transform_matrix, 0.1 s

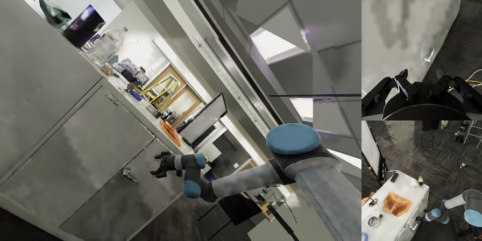R 744 -150 -147, 56 2 -83, -78 34 -52, 85. Camera 421 432 184, 59 -81 -5, -53 -43 73
matrix: -0.265 -0.784 0.562 0.744 -0.942 0.335 0.023 -0.150 -0.207 -0.523 -0.827 -0.147; gripper: 0.085

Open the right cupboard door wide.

matrix: -0.342 -0.721 0.602 0.734 -0.895 0.445 0.025 -0.142 -0.287 -0.530 -0.798 -0.215
